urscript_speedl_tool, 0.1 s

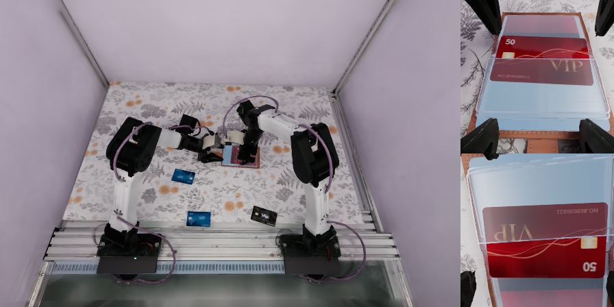R 89 813 463, -18 98 -4, 15 6 99, 92. L -4 835 475, 88 47 -4, -4 0 -100, 58. Camera 850, 4 87 49, 100 -4 0

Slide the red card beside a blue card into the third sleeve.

speedl(in_tool([0.003, -0.001, -0.008, 0.00, 0.00, 0.00]), a=5) # right
rq_move(0) # right
speedl(in_tool([0.006, -0.002, 0.003, 0.00, 0.00, 0.00]), a=5) # left
rq_move(97) # left
